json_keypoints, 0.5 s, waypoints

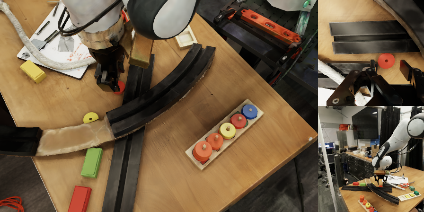R 594 -120 43, -5 3 -100, 81 59 -2, 49. Camera 778 199 596, -33 -31 -89, -70 71 1
{"arm": {"points": [599.9, -123.7, 162.9, 566.7, -140.0, 43.7, 622.1, -99.6, 42.4]}}

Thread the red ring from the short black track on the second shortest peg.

{"arm": {"points": [600.2, -120.7, 149.6, 567.3, -134.6, 30.0, 623.1, -95.6, 29.5]}}
